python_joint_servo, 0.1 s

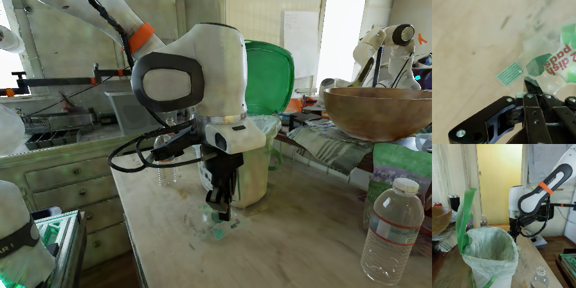R joints -13 -3 -9 -141 1 139 19, 442 -178 84, 1 2 -100, 68 74 2, 3. Camera 290 -511 369, 36 87 -33, 92 -39 -3
arm.servo_j([-0.227, -0.051, -0.164, -2.455, 0.022, 2.428, 0.336])
arm.gripper.move(0.003)

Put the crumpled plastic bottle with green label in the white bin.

arm.servo_j([-0.231, -0.063, -0.163, -2.428, -0.009, 2.376, 0.358])
arm.gripper.move(0.000)
